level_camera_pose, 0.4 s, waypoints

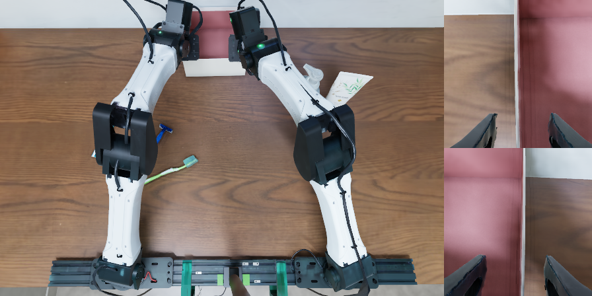R 69 690 555, -2 71 71, 100 0 3, 39. L -111 697 551, -2 79 61, 100 1 1, 39. Camera 788, 0 95 32, 100 0 0
R517672389498571571600500503039 L472674388498579561600501501039

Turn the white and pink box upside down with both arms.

R518677393498571571600499503030 L472678392498578563600501502030
